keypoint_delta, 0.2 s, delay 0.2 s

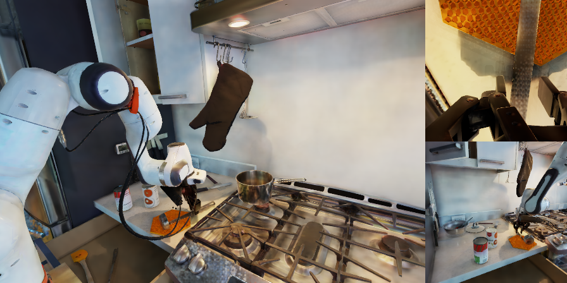R -128 537 851, 9 98 20, -57 -11 81, 37. Camera 563, -2 25 97, 100 8 0

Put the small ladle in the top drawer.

R504511505481494535523502474
